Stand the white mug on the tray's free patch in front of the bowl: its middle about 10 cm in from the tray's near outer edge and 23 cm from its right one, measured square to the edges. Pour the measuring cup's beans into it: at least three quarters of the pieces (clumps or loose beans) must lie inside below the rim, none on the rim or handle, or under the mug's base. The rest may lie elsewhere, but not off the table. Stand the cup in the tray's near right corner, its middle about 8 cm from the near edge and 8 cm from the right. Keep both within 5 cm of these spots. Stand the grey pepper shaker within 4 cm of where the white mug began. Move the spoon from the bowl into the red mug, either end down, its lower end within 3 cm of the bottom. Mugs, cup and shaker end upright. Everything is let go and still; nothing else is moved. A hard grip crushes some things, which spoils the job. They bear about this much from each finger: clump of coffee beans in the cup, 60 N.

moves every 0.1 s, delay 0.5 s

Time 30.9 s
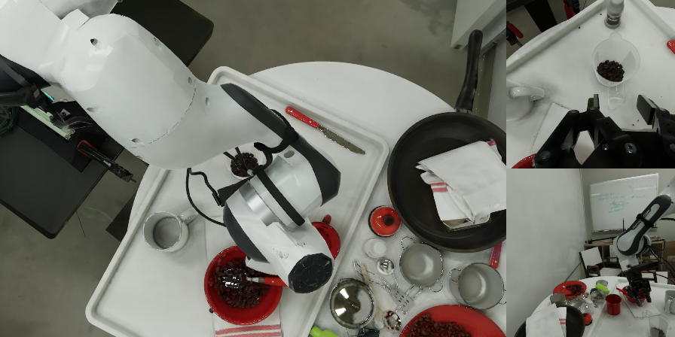C580 R505753285479586546591500541052e449618312

R504516504
R505514504
R506513504
R506513504
R506512503
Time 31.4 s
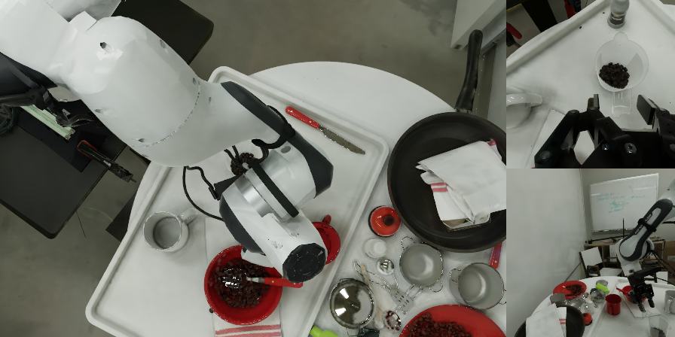C580 R503757288478586546591501541052e450618312

R507510503
R507509502
R508508502
R508507501
R508507502
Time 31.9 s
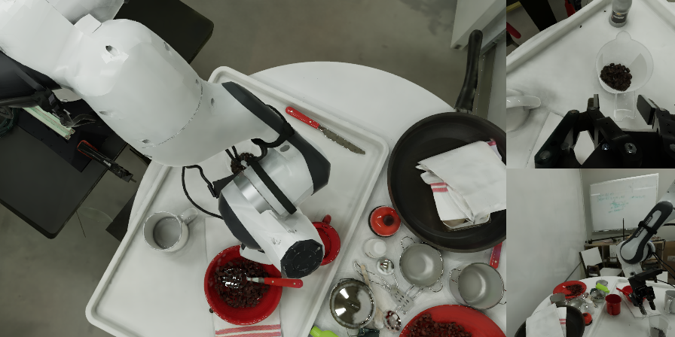C580 R502760289478586545591502541052e450619312

R507507502501501498460
R506505501501500499460
R504503500501500499460
R504500499501500499460
R503499498501500499470
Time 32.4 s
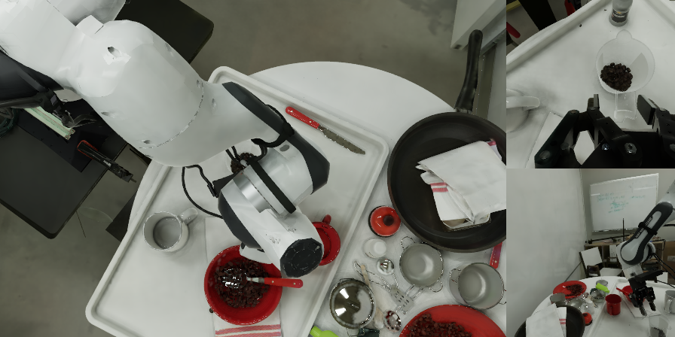C580 R502761289478586545591502541052e451619312

R502499498500500500474
R500499498500500500474
R499499499500500500474
hold
hold
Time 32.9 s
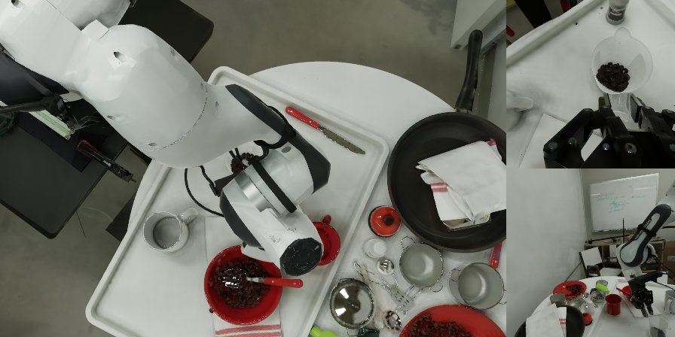C580 R503763290479586546591500541026e452620312

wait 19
R498483500498504500490
R497468499496507499490
R492458497492514498490
R487454495488520497490
R481457494485524496490
R476462494483526496490
R472467494483527496490
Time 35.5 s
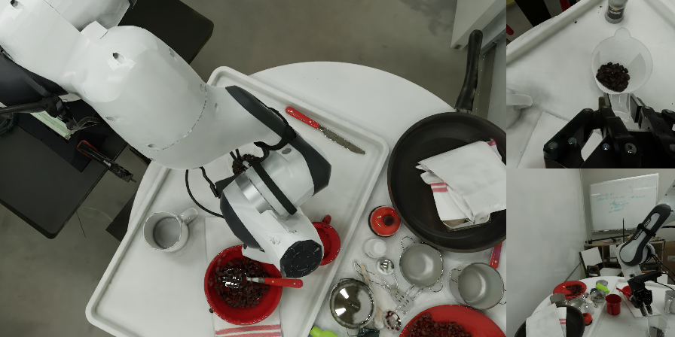C580 R504762289480587546591500541026e450619312

R470469494483528497490
R470470493483528498490
R471470492482527498490
R471471491482526500490
R471471491482526501490
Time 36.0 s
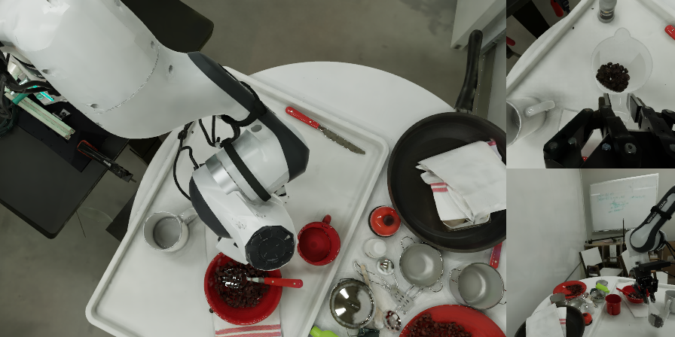C580 R499748285491593536598501521026e439607320

R471472490482526501490
R471472489482526501490
R471472489483526502490
R471472489483526502490
R471472487483526503490
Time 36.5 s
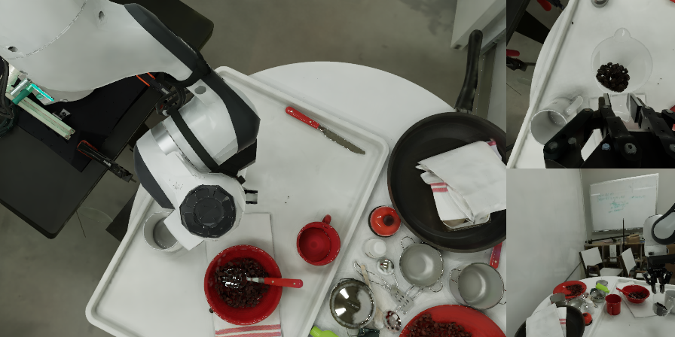C580 R488739281499598518599503490026e425597331

R471473486484526503490
R471474486485526504490
R471474487486525506490
R470475487486525508490
R470475487486525508490
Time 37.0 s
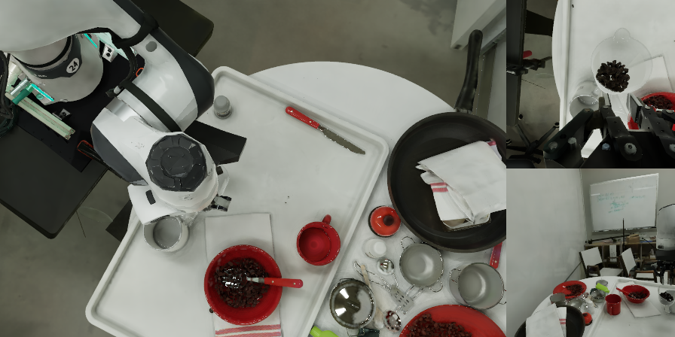C580 R476731276494600497592504461026e413593341

R470477486487525509490
R470479486488525510490
R470481484488525510490
R471483482489525511490
R472490481490525512490
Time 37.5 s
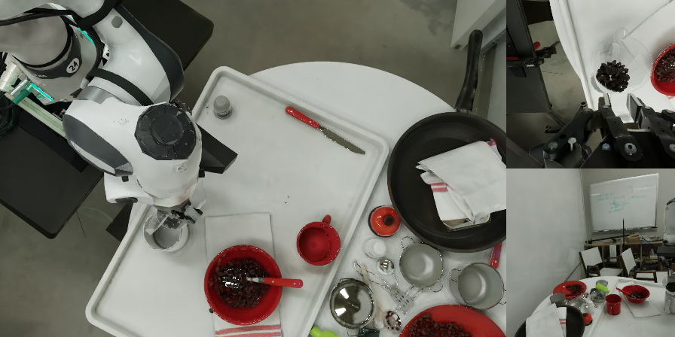C580 R463723271481597483576503435026e406592348

R473496480491524512490
R480508481492523512490
R488516484494520511490
R495520486495517510490
R503516488497512506490
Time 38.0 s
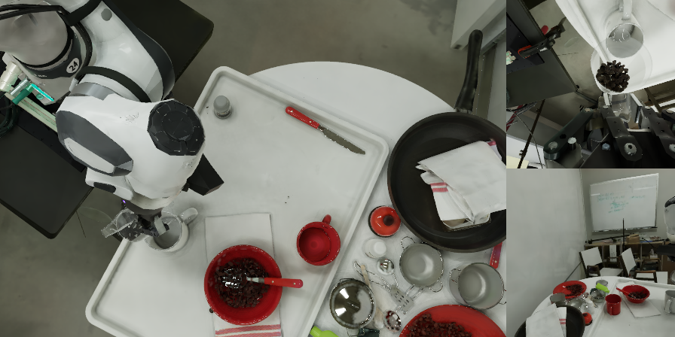C580 R448718267461589479553503415026e405592351

R507515490498510505490
R508512491498509504490
R508511491498508504490
R508511492498508504490
R508511492498507504490
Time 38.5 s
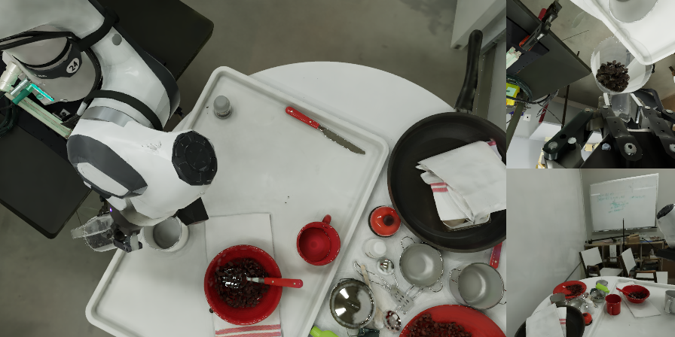C580 R438720264443581484530502405026e411592344

R508511493498507504490
R509511493498507504490
R509508493498505503490
R510505493498504502490
R510503494
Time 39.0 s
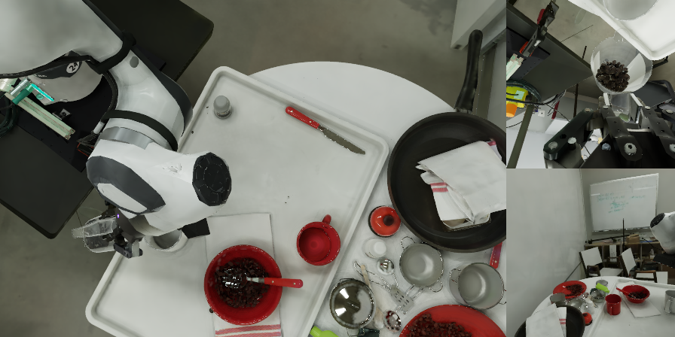C580 R437725263437577488520502402026e416594336

R510501494
R510500495
R509500495
R508501496
R506502498
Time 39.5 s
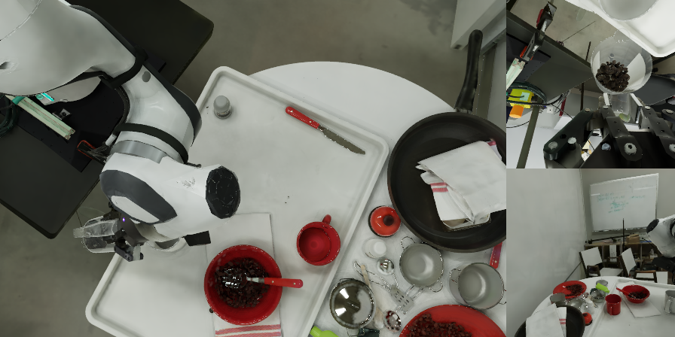C580 R436728263433574492515502401026e420596331

R504502500
R502501501
hold
hold
hold
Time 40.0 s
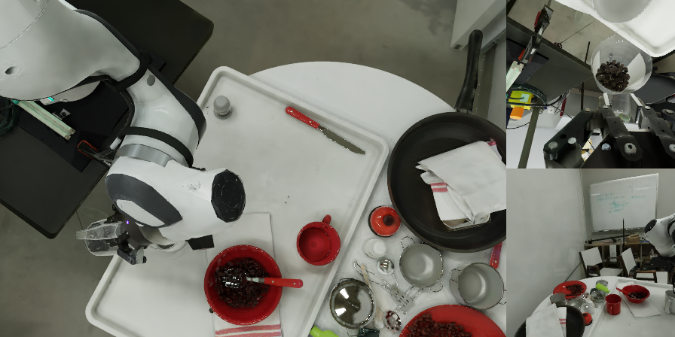C580 R438728261433574491513500401026e421596330

hold
hold
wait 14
R505503501501497507490
R511505501500495515490
R517508499500493519490
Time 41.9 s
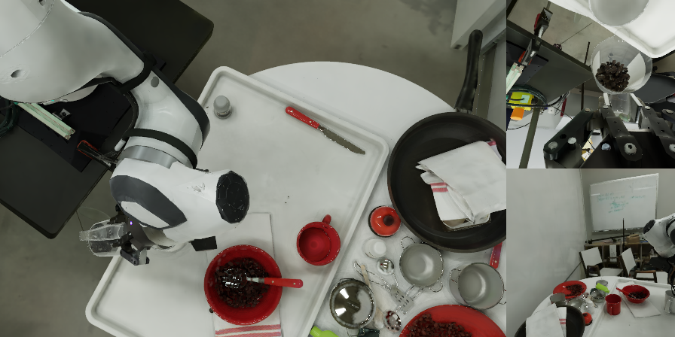C580 R439728261433574491513500401026e422597329

R522512495499492520490
R522514491498493518490
R519513489497495516490
R516510488497496514490
R515508488497497513490
R515506489497497512490
R516506490497497512490e532523487
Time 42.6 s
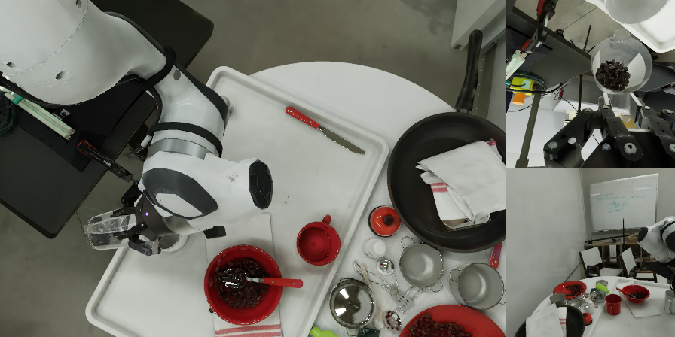C580 R441727264423562488519505402026e428599326

R516507490496497512490e533524489
R515507490496497512490
R514508491496498512490
R513508490496498512490
R513508489496498512490
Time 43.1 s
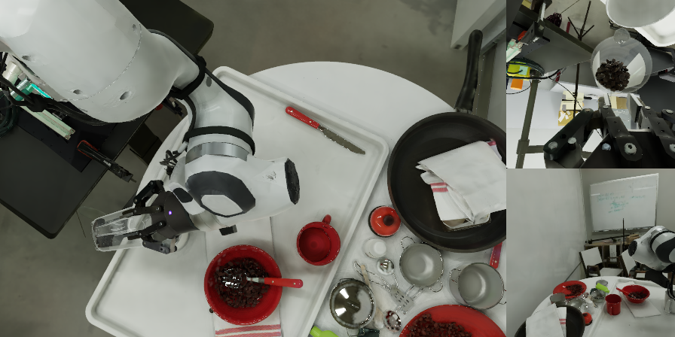C580 R445729264414549485522507403026e437605321

R513508489496498512490
R513509489497498512490e533529496
R514509490497498512490e534529498
R515509491497497512490
R516509494498498512490
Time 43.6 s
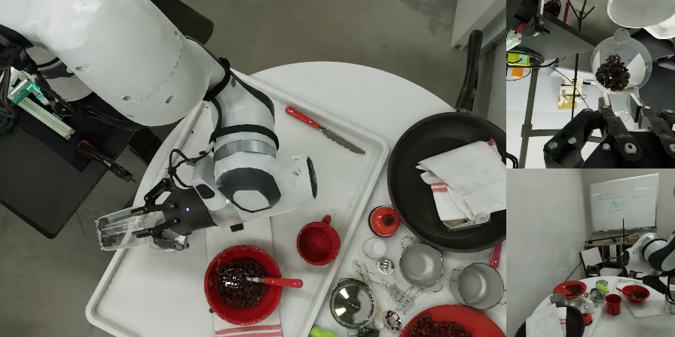C580 R448728265409537482523509403026e446611320

R515510494499498512490
R514510493499499512490
R514511493499499512490e531534501
R514511493499498512490e531535504
R515512494499498512490
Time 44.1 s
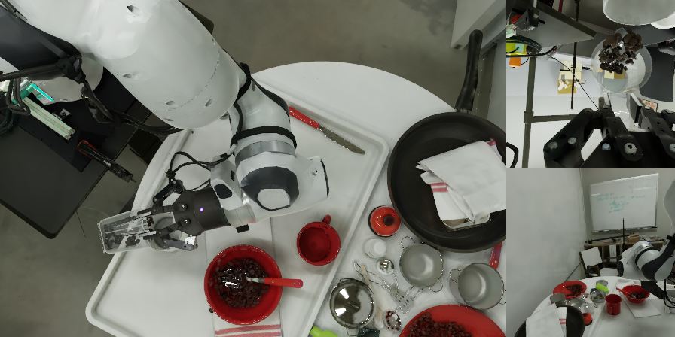C580 R451728264405525479523509403026e454617320

R515512496499498512490
R512512496500499509490
R508512495500500506490
R505511494501501503490
R503509494
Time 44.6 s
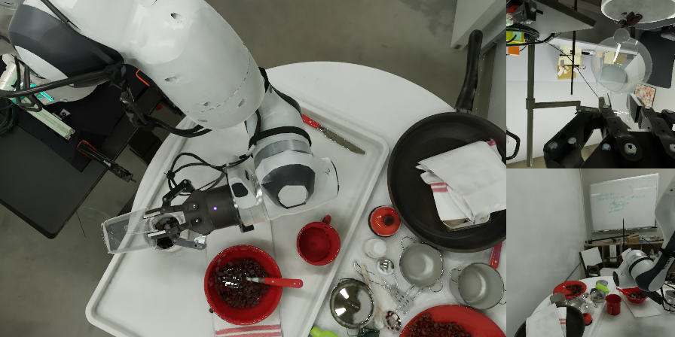C580 R455728264403512477524510403026e462625321

R503509495
R502509496
R502509497
R501508498
R500505498
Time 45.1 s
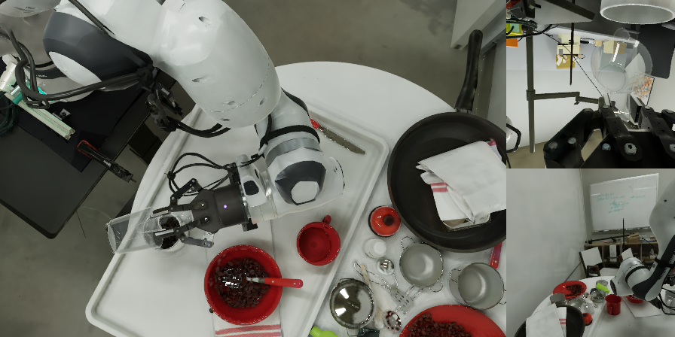C580 R457729264403504476524510404026e467631322

R499502499
hold
hold
R500498501
R500498501
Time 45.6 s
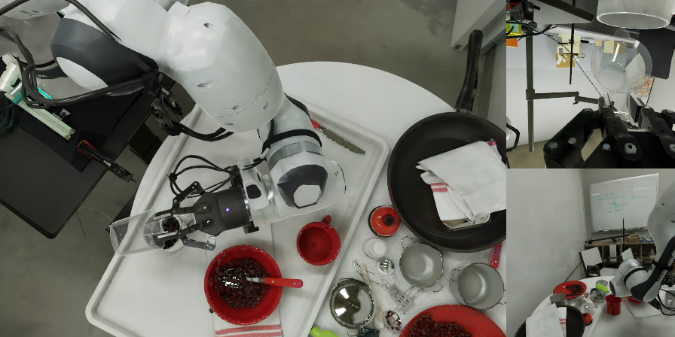C580 R458731263403503476524511404026e468633321

R500498502
R500498502
R500498502
R500498501
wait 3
R498500501
R498501501
R498501501
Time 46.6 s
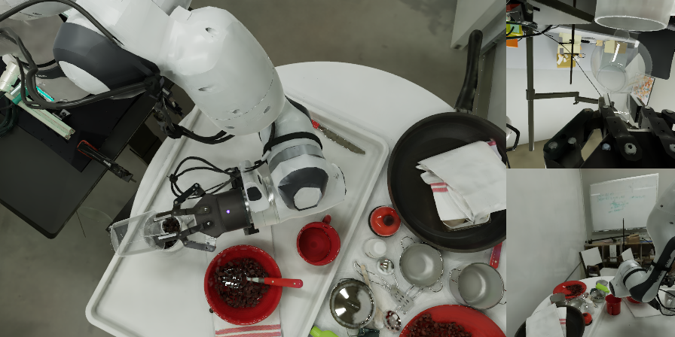C580 R458731263403503477523511403026e468634320

hold
hold
hold
hold
hold
R500489498501495493490
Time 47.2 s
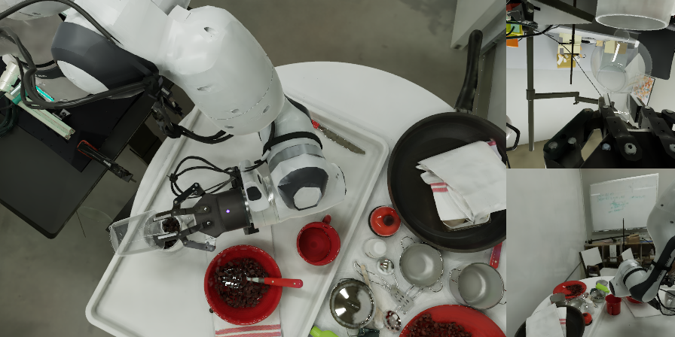C580 R458731263403503477523512403026e468633320

R500478497503491487490
R499468495505487481490
R498461492506485477490
R494460489508483475490
R490462486509483475490
R486469481511482476490
R485476476511482477490
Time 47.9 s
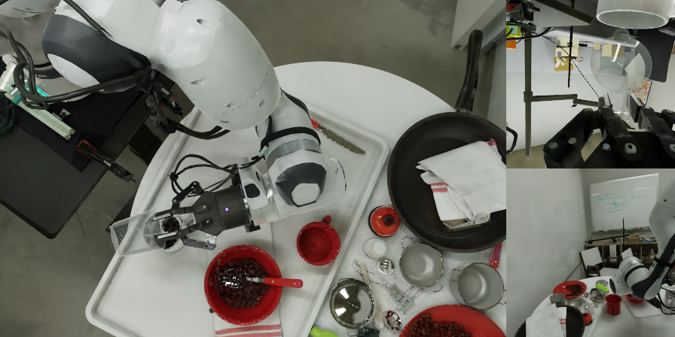C580 R459729263404509474527512404026e465628322

R484486472512482478490
R484494469513482479490
R484501468514482480490
R485506467514482481490
R487510468514482482490
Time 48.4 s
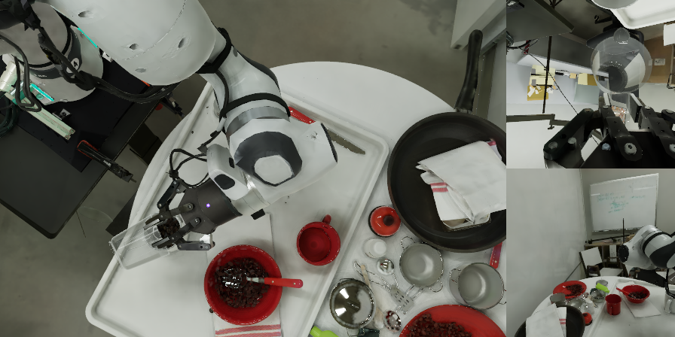C580 R458716258417539461546509412026e443606329

R489513469515482482490
R490515470516482483490
R490516469516483484490
R491517470517483485490
R492518471518484486490
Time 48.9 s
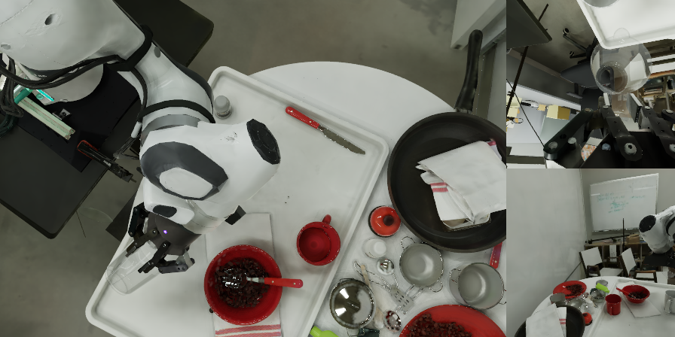C580 R452716247440566456565508424026e422595335

R492520470519484487490
R493523469519483488490
R493527466519483489490
R493528463518483490490
R493530461518483492490
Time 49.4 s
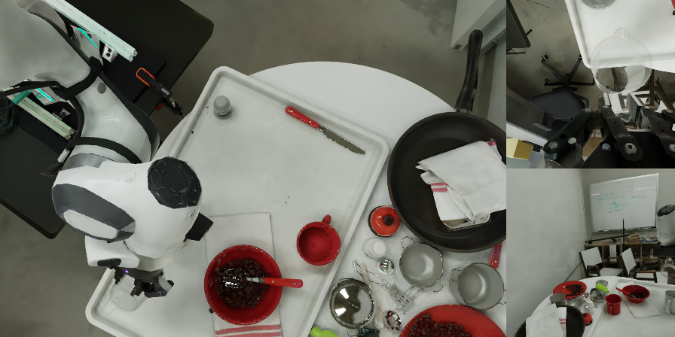C580 R448722237466586462581506441026e413594334

R495531460519483493490
R496534463520482494490
R498535465522482494490
R499537468523482495490
R499539469524483495490
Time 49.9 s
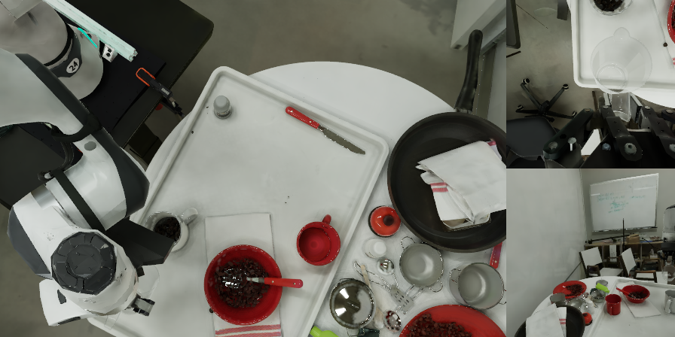C580 R444729230489598482591503459026e414596327

R500541471524483496490
R500543473524483497490e519559434
R501545476524483498490e519565435
R502545478523484499490
R502537480517488500490
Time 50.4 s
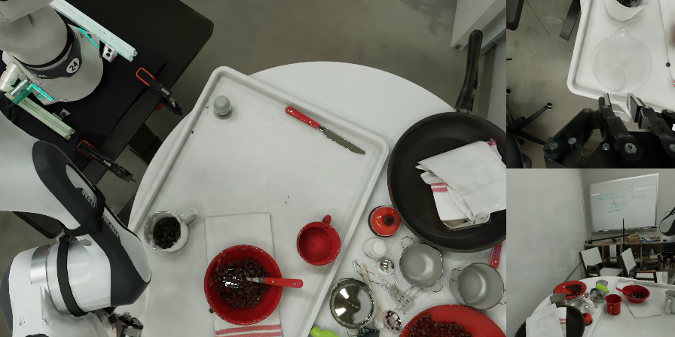C580 R441738223499600506598502480026e419604312

R502534482515490500490
R502530486514491500490
R501526488513491501490
R500521489510493501490
R499521490507495502490
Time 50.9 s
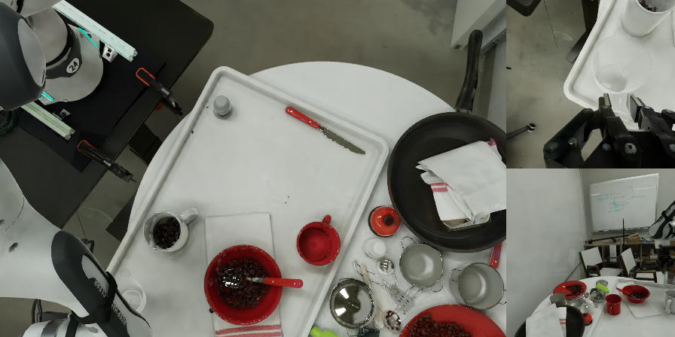C580 R439749219499594534600501501026e423619294

R498520491505496502490
R497519493503497502490
R496518494503498502490
R496517495502498503490
R496516495502498503490
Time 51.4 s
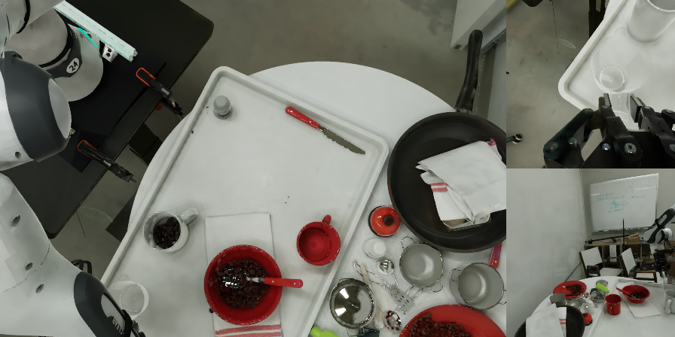C580 R440756217496588547599499510026e425632284

R496516496502498502490
R496514496502498502490
R496512496502499502490
R496511496501499503490
R497510496501499503490
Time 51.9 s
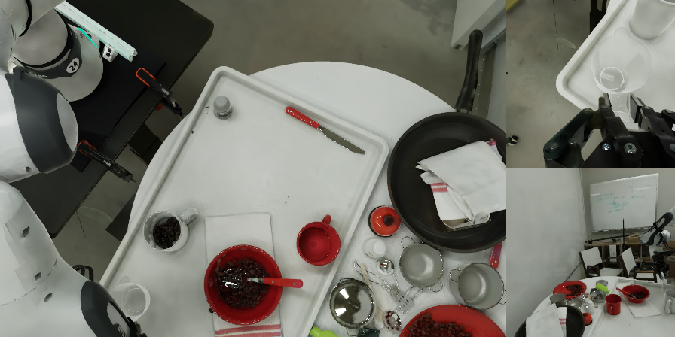C580 R441760216496587549599498512026e425636282

R497510496501499503490
R497510496501499503490
R497509497501499503490
R497507498
R498504499
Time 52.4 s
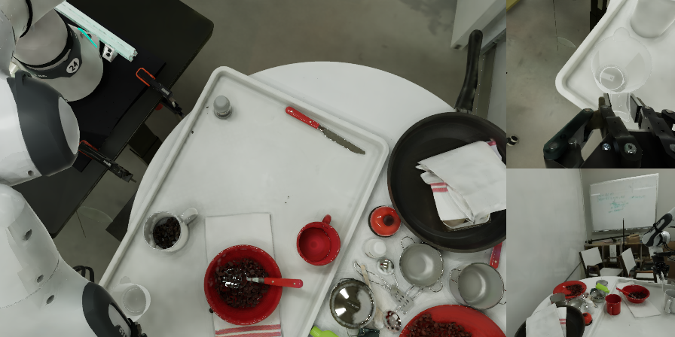C580 R440761216496587549599498512026e425638281

R498503499
R498503499
R498503500
R498503500
R499503500
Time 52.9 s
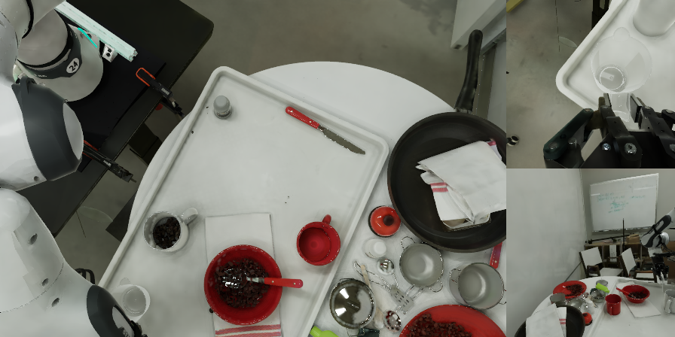C580 R440763215494586550599499513026e426640280

R499503500500500501530
R499503500500500500530
R499503500500500500530
R500501500500500500522
R500497498499500500513
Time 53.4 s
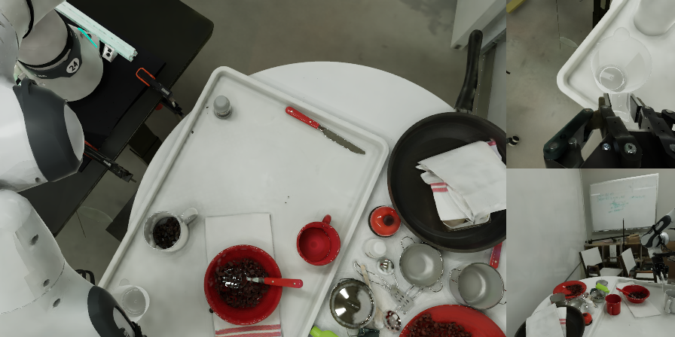C580 R440763215494586550599500513026e426640280

R500495497
R501495498
R501496500
R501497502
R500497502
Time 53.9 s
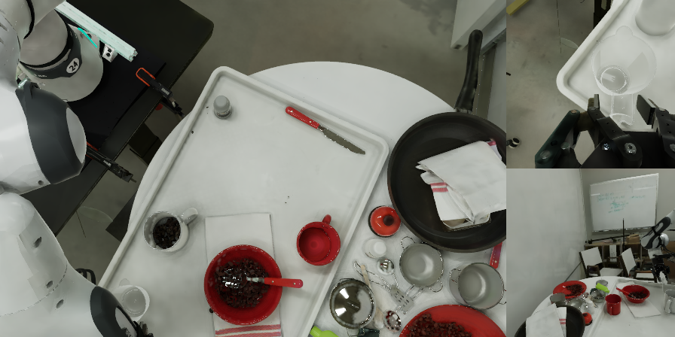C580 R439765215493586551599500513054e426642279

R500497502
R500498503
R500498503
R501478507499497499500
R503458511498494499500
R507454523496490499500
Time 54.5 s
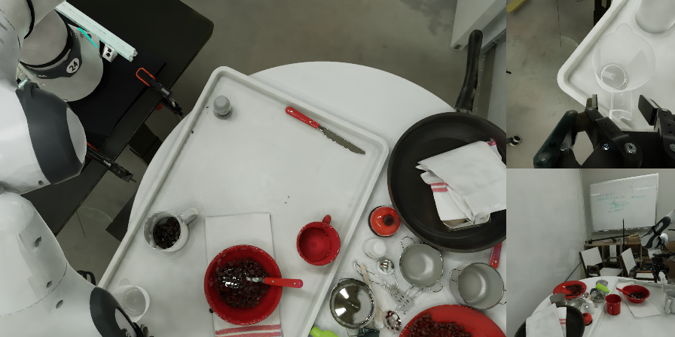C580 R440764214493586550599500513056e426641279

R510457535495487498500
R512466545495485498500
R508479541497488498500
R507488544497488497500
R507493544496487497500
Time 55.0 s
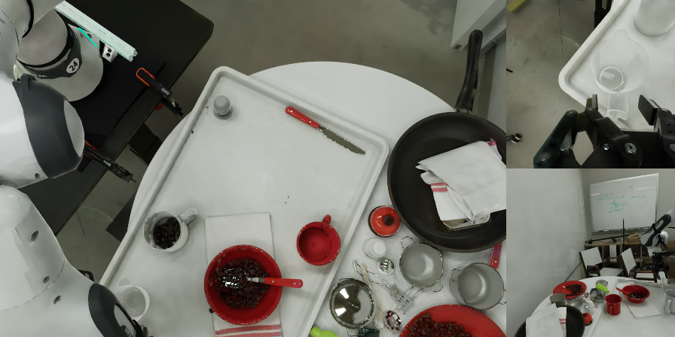C580 R440759214492587549599501515056e427637282

R509495547496485496500
R509495540496487497500
R512494541496487496505
R513494541496487496500
R514495545495486496500
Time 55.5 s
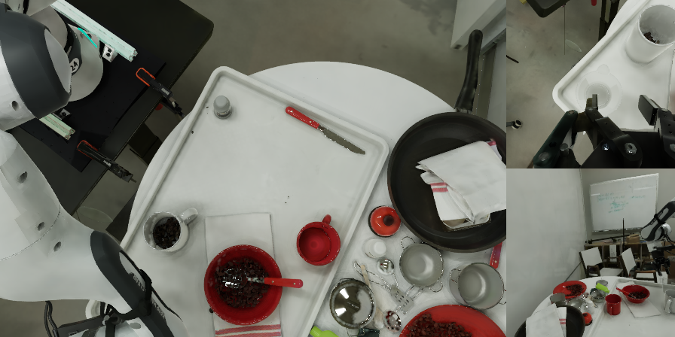C580 R446748227486589543596501528056e428621293

R511495537496488496500
R512495538496487496500
R512495538496486496500
R514495541495485496500
R512495534496487496500
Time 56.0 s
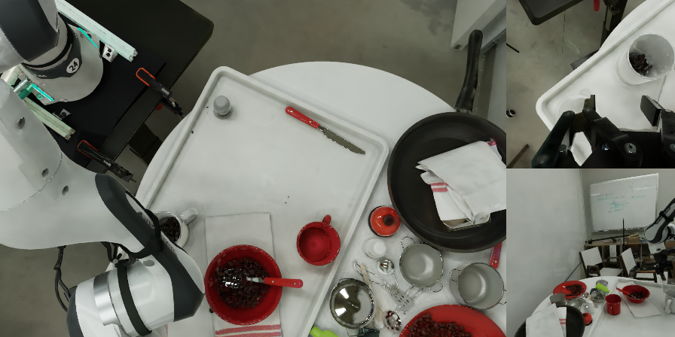C580 R450748242483592536591501541061e428612304

R513494535496487496500
R513494536496487495500
R515495539495486495500
R513495532496488495500
R514494533496487495507
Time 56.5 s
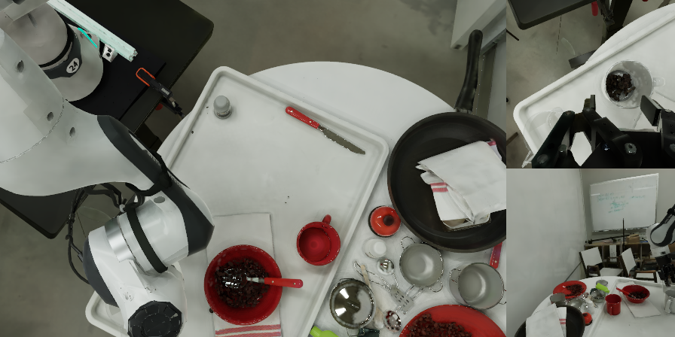C580 R455748257481594530585501553061e427605313

R514494534496487495507
R516494537495485495505
R514494530496487496500
R515493532496487496500
R516493533496487495500
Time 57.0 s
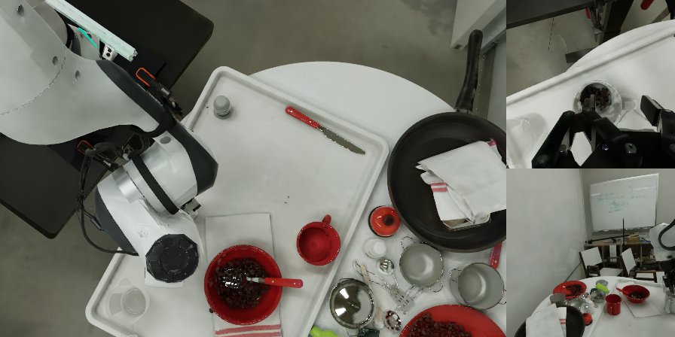C580 R460748271481595523577500564062e425600322

R518493537496486494500
R515493530496488495500
R516493531496488495500
R518493533497488494500
R521493538497487494500
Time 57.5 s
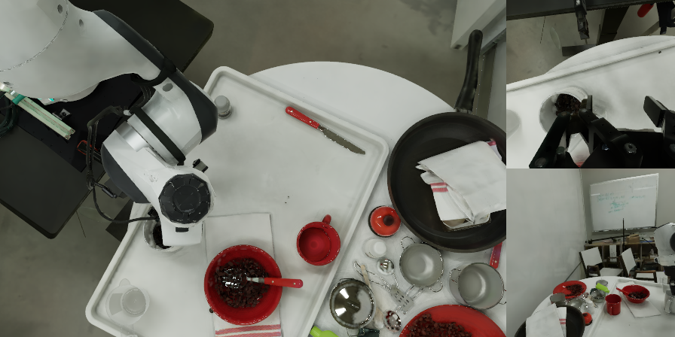C580 R465749286482597517567499574068e423597330

R519493531498490495500
R520493533498489494500
R521493534498489494500
R523494539497488493500
R520493533498490494500
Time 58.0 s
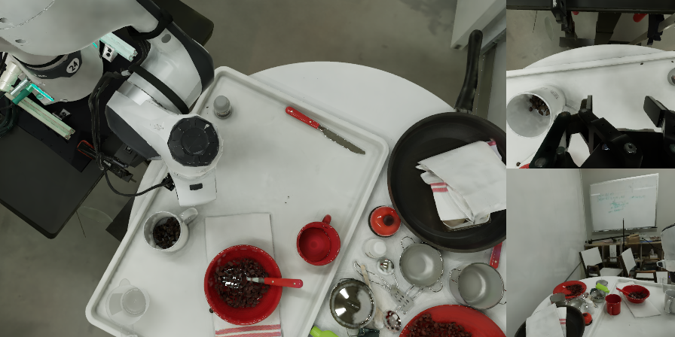C580 R470749299484598510555500584068e421595337

R520495534498489494500
R521497535498489494500
R523499538498488493500
R521499533499490494500
R519504527499491495500
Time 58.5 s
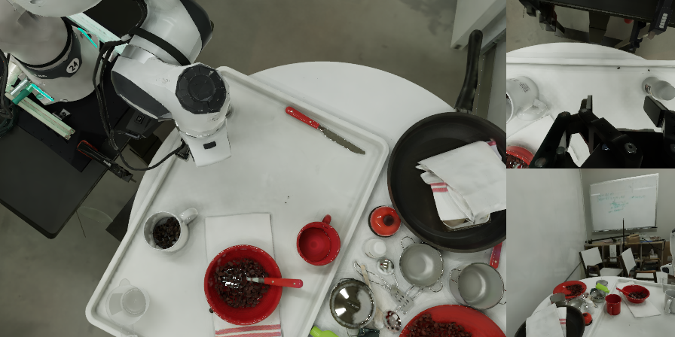C580 R475749313488599506543500590068e420594343

R517508519500493495500
R516511515500494496500
R515513513500495497500
R515513512500495497500
R515511511501496498500
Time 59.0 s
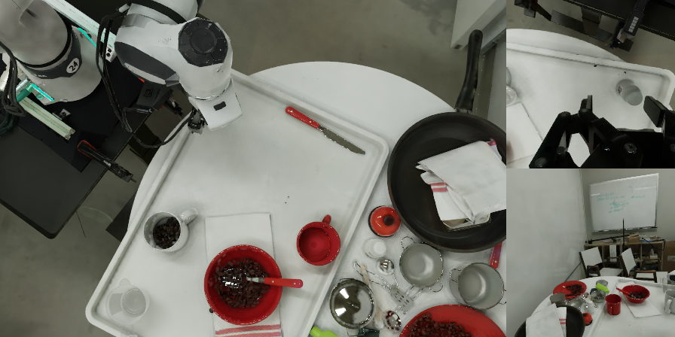C580 R480750327493600502530500596068e420593347

R514510510501496498500
R514508509501496498500
R515507509500496498500
R515507509500497498500
R514505507
